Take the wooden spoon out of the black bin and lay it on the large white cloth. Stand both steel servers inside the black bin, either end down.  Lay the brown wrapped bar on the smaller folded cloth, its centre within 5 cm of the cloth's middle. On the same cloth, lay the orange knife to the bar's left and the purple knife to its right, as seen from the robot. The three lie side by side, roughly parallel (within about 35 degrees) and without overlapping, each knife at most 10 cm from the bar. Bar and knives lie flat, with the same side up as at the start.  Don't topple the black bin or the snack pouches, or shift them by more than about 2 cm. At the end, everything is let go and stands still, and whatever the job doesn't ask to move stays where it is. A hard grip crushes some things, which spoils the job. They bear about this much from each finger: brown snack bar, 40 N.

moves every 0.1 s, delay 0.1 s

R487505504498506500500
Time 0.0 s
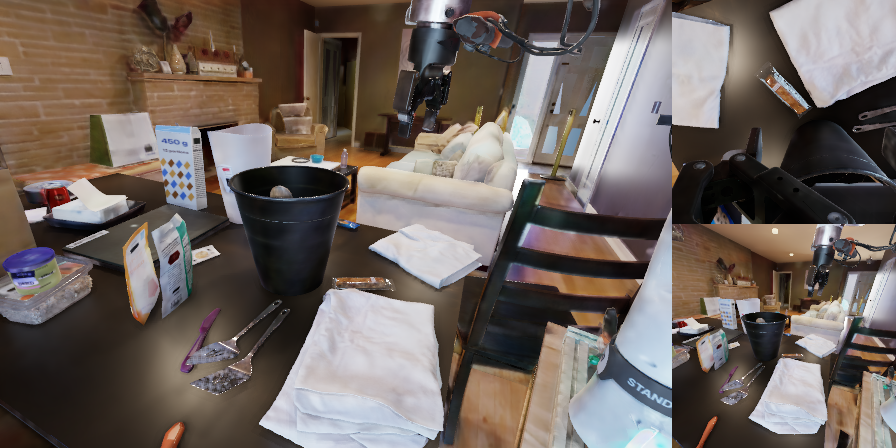C523 R536522405497600508435505424088e625447317

R473510508497511499500
R465513511496514499500
R454515515495517499500
R449515519494518500500
R451513519495518500500
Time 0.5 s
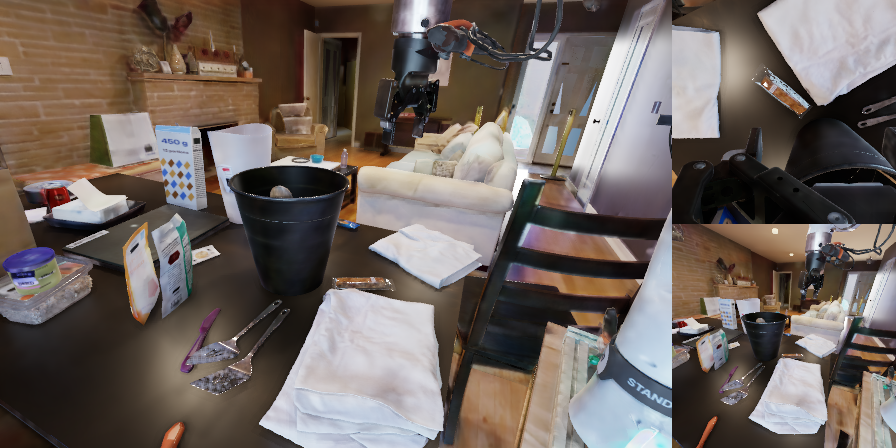C523 R528527406500600505424503435088e617446323

R450513520495518500491
R449513520495519500491
R452512519495518500494
R451512519494519500479
R450513520494519500479
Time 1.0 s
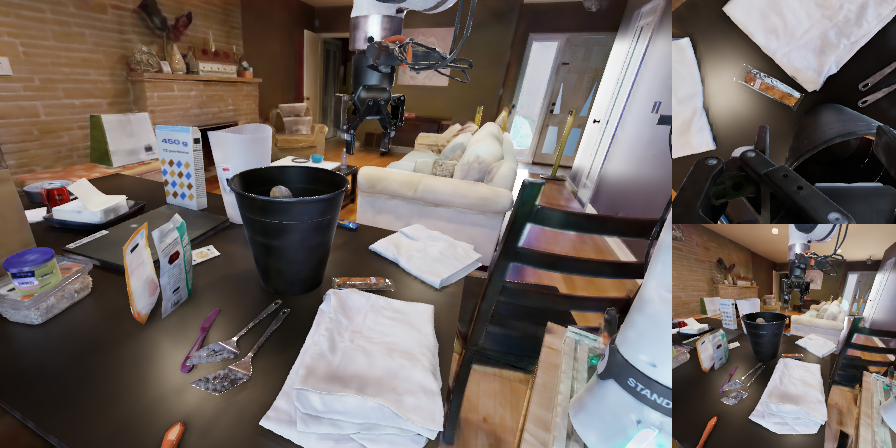C523 R513533412502600499412501452079e602445335

R453511518494518500479
R452512517494518499466
R451512517493519499475
R454511515493518498484
R453511515493519498492
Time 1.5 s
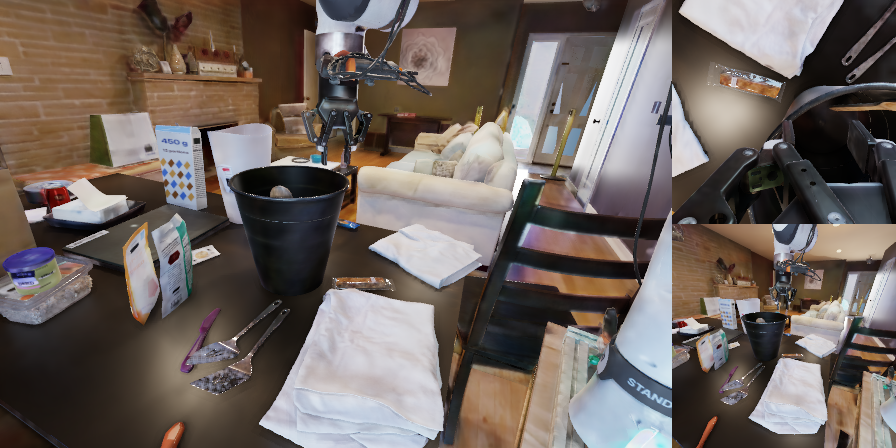C523 R497539418501600493404499473038e588449346

R454511514493518498500
R455510513493517499500
R465506509495513499500
R470504508495511499500
R474502506496510499500
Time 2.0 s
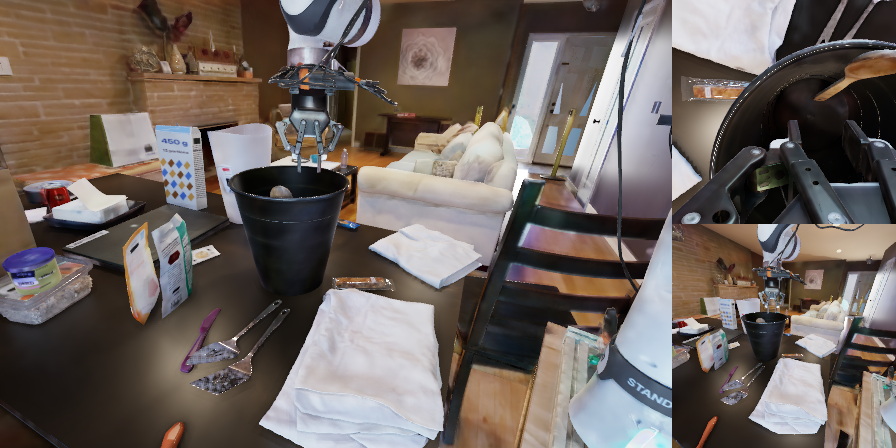C523 R485545422500599488400499490037e577455355

R476501505496509499500
R478501504496508499500
R480500503496507499500
R483500502497506500500
R484499502497506500500
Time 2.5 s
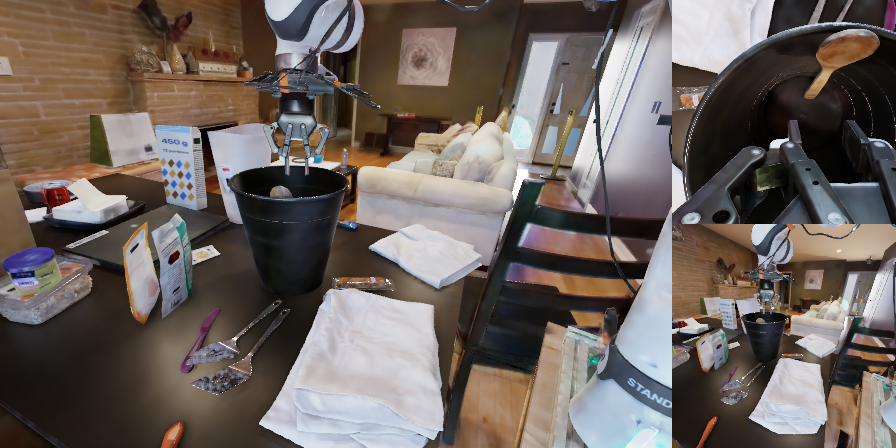C523 R479546424500599485400500499037e572459359

R486499501497506500500
R486499501497506500500
R488498501497505499500
R491498500498503499500
R493497499498502500500
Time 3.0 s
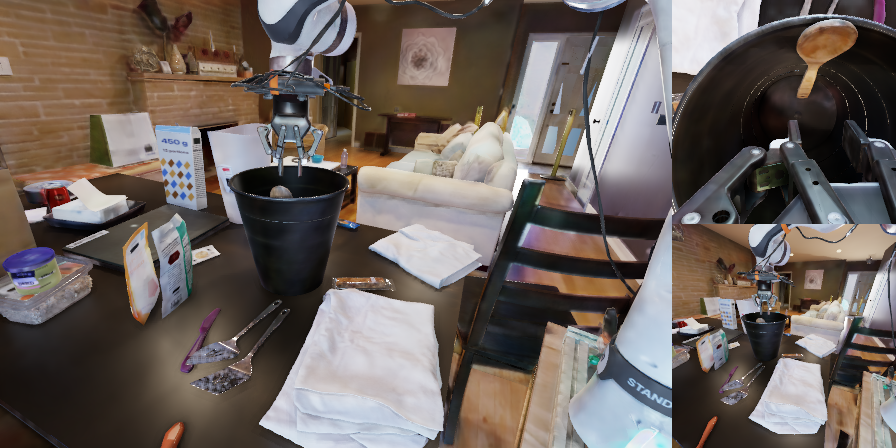C523 R476548425499599484400500504037e569462361

R494496499
R496496498
R496495498
R497496499
R498498499
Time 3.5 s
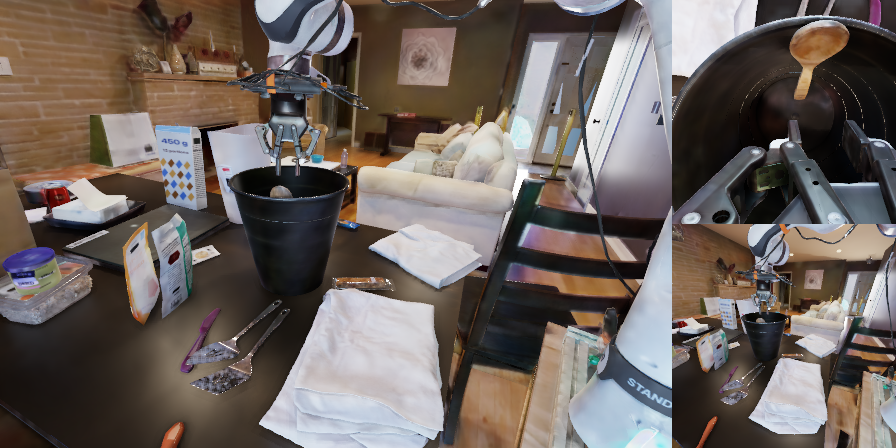C523 R475547425499598483400499505037e569463362

hold
hold
hold
hold
hold
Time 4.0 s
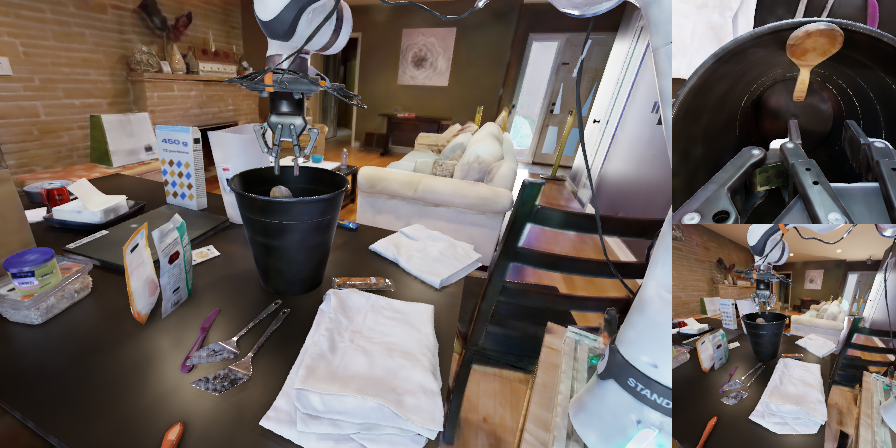C523 R474547425499598482400500505037e568464362

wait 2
R500514496495499500500
R500528492490498500500
R499536492487497501500
R499544493485496502500
R499547494484495502500
R499542494485495503500
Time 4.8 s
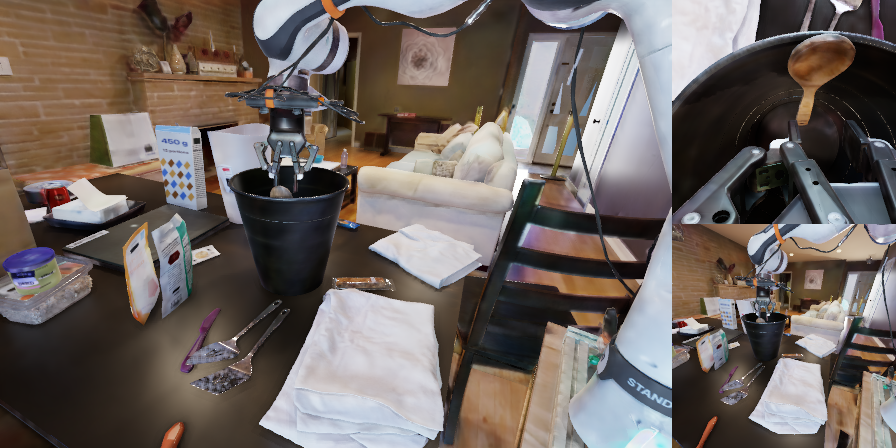C523 R474559421499595468400501505037e565467366

R497539493488495503500
R496533493492496503500
R497527493495496502500
R497522494497497503500
R496518496498497503500
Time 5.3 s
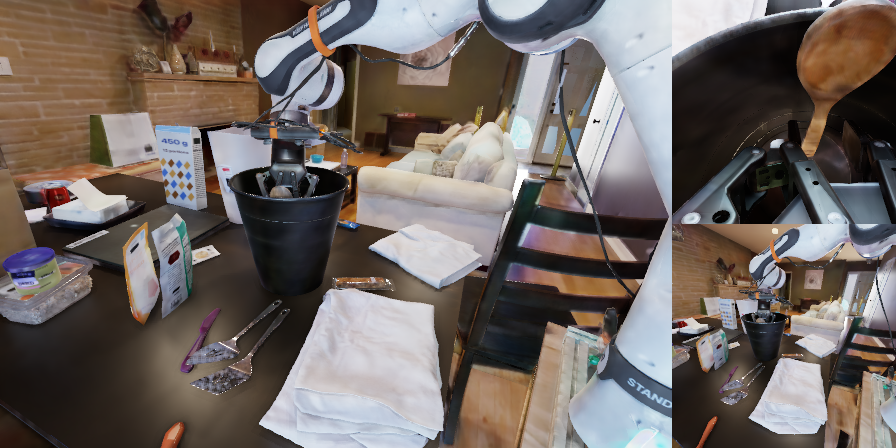C523 R475572417501591458400502502037e561474371

R497512499499498504500
R497511499499499504500
R497510499500499504500
R498510499500499503500
R499511498501499503500
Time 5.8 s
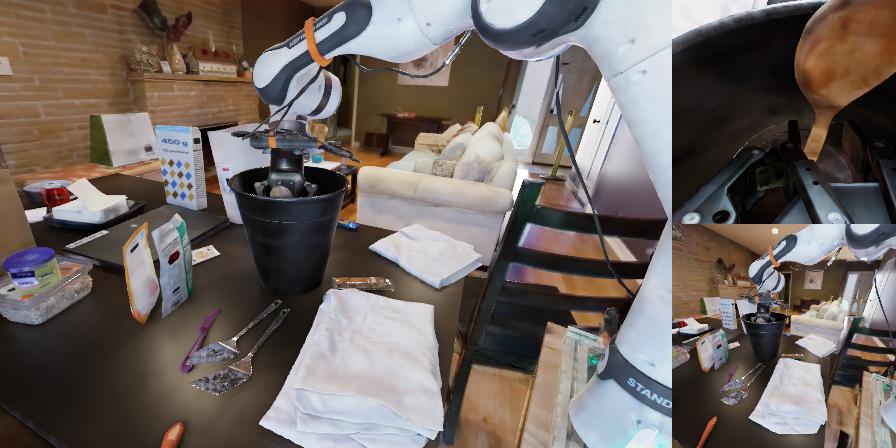C523 R474576416501590456400502501037e560475372

R499510498501499503500
R499511498501499503500
R500511497501499503500
R501509497501499503500
R501507498501499503500
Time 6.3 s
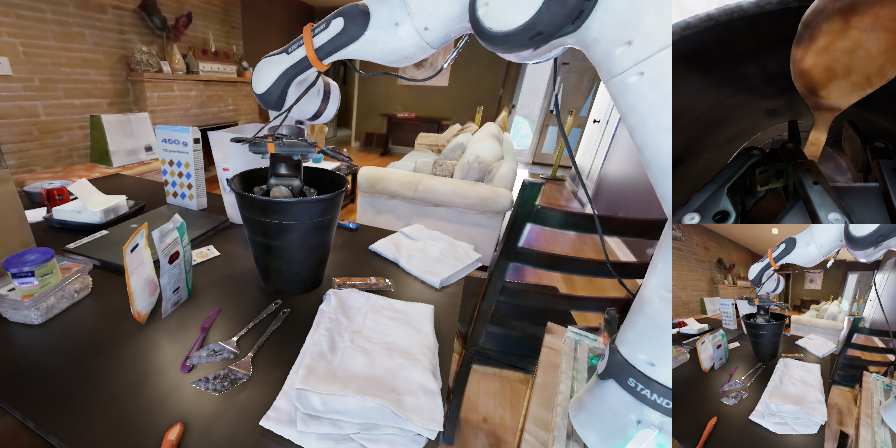C523 R473578415501590456400502501037e560476372

R501505499501499503500
R501504499501499503500
R500504499501499503500
R500504499501498503500
R501503499501499503500
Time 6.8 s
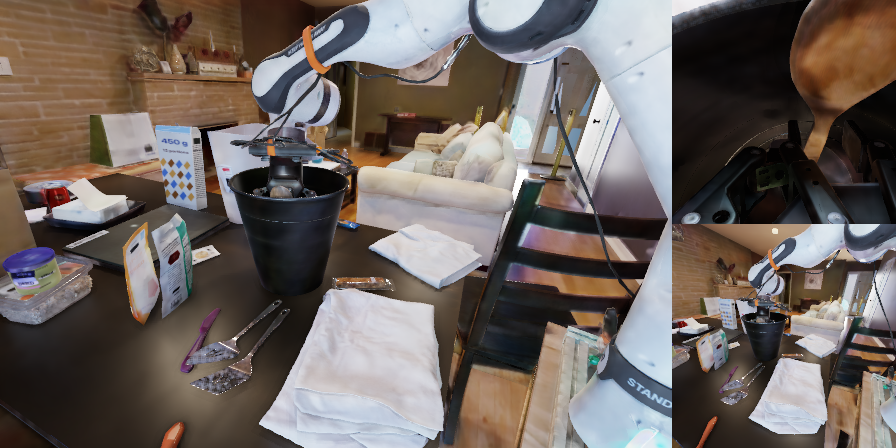C523 R473579415500590457400501501037e560476372

R503501499
R504498499
R504496499
R502494499
R501495499
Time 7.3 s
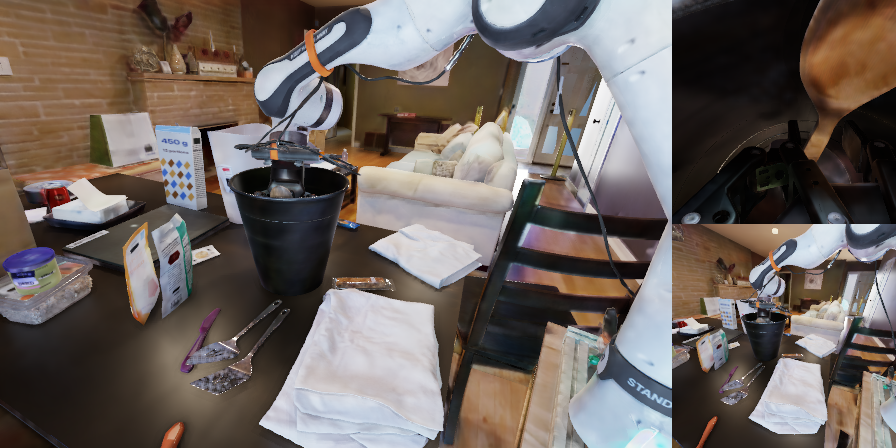C523 R474580415499590457400499500037e561475372

R500498499
hold
R500502500
R499502500
R499502501
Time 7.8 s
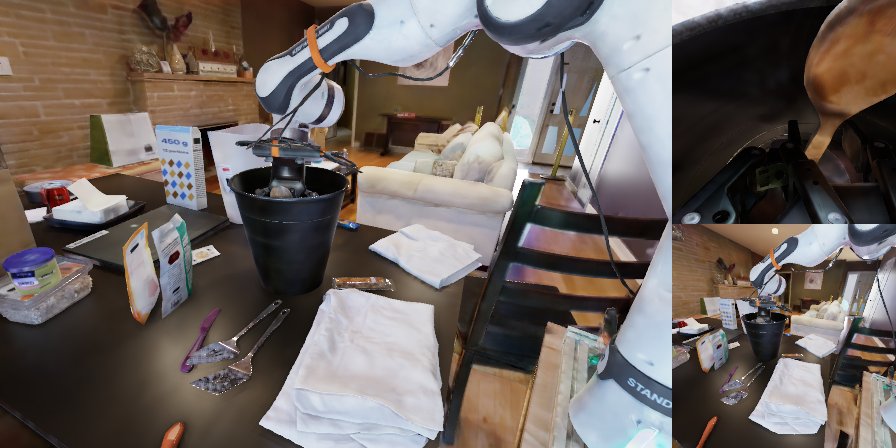C523 R474579415499590457400499500037e561474371

R498501501
R498501501
R498501501500500500462
R498501501500500500462
R499501501500500500466
R499501501500500500475
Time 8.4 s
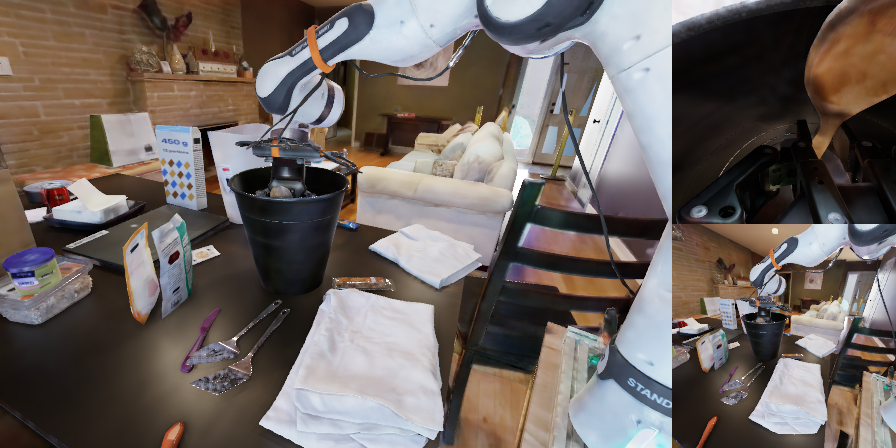C523 R474579415498590457400498500015e561474371

R499501501500500500485
R499501501500500500486
R499501501500500500486
R499501501500500500486
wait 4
R499483504
R498464507
R498447509
R500434508
R503446505
